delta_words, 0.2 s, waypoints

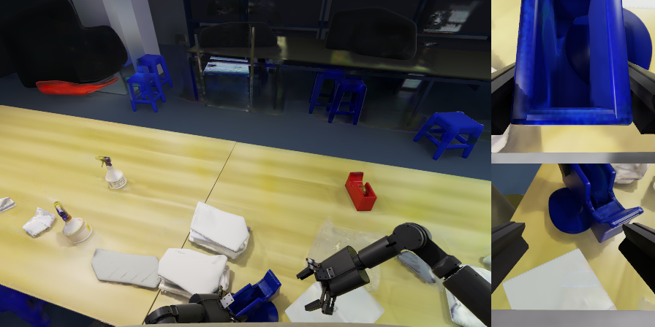R 166 755 276, -60 80 -6, -10 0 100, 75. L -33 873 274, 48 82 32, 55 0 -83, 65. Base. Camera 962, -1 66 76, 100 1 0

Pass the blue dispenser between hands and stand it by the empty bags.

R right 0 open 3 L left 1 down 13 cw 1 close 41 B500500500
